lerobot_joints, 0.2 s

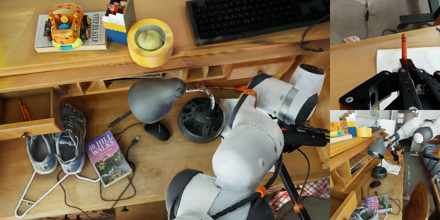R joints -27 70 -21 -54 6 96 -36, 464 -457 67, -51 8 -86, 12 99 3, 7. Camera 244 -69 1115, 36 -1 -93, -4 -100 0
{"j1.pos": -27.0, "j2.pos": 70.5, "j3.pos": -21.4, "j4.pos": -54.3, "j5.pos": 6.0, "j6.pos": 96.1, "j7.pos": -35.6, "grip.pos": 8}

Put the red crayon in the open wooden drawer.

{"j1.pos": -28.1, "j2.pos": 71.1, "j3.pos": -21.4, "j4.pos": -51.6, "j5.pos": 5.6, "j6.pos": 92.9, "j7.pos": -37.1, "grip.pos": 0}
